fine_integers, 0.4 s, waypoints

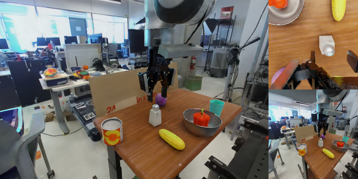R 567 119 108, -2 -1 -100, 6 100 -1, 60. Camera 266 426 293, 77 -54 -34, -57 -82 -1
56739,11919,10846,-866,-31247,131,6008

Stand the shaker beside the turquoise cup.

56969,11996,5295,-965,-31418,20,6073
